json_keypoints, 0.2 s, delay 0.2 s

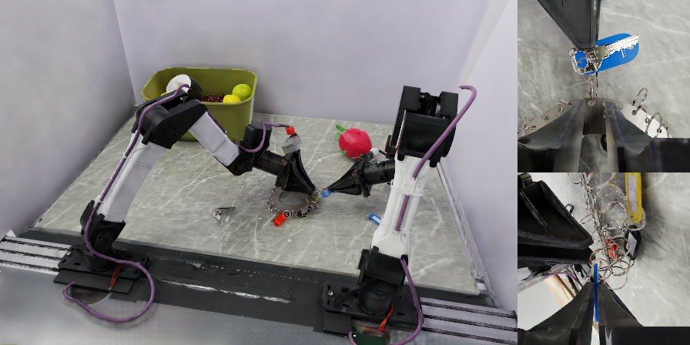R 302 -215 71, 18 85 -49, -21 -46 -86, 4. L 298 -152 63, -20 -97 -14, -98 19 4, 16. Camera -452 -143 705, 77 14 -62, 17 -98 0
{"right": {"points": [279.8, -317.0, 130.7, 304.0, -209.7, 81.5, 299.0, -220.4, 61.2]}, "left": {"points": [321.9, -35.9, 79.9, 280.3, -148.8, 63.9, 315.8, -155.9, 62.3]}}

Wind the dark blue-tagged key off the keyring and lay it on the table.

{"right": {"points": [281.6, -311.4, 141.9, 303.6, -202.4, 95.5, 298.3, -210.6, 78.1]}, "left": {"points": [320.6, -33.8, 79.1, 278.9, -146.8, 63.8, 314.4, -153.9, 62.4]}}
